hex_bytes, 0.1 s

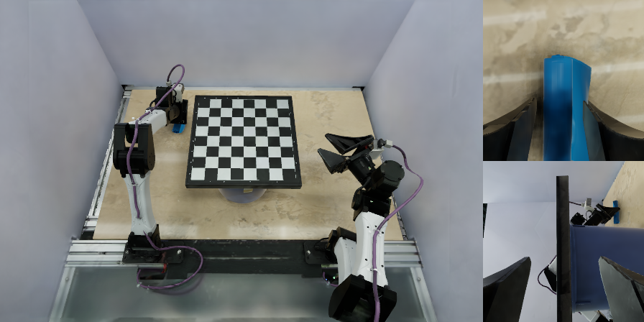R 260 671 423, -48 0 88, 0 100 0, 77. L -266 939 723, 8 72 69, 99 0 -11, 49. Camera 958, 1 88 48, 100 -1 0

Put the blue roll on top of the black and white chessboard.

80080080080080080018A8008008008008008006F9
